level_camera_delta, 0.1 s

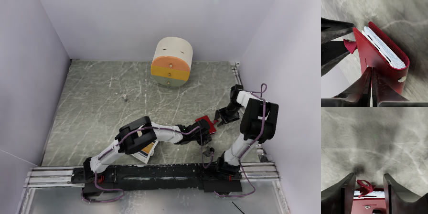R 371 925 462, -2 100 0, 36 0 -93, 37. L 292 907 413, 74 60 29, -56 80 -21, 0. Camera 938, 4 86 51, 100 -4 0

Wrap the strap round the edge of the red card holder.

R500500500500500500495 L499502499499500502501
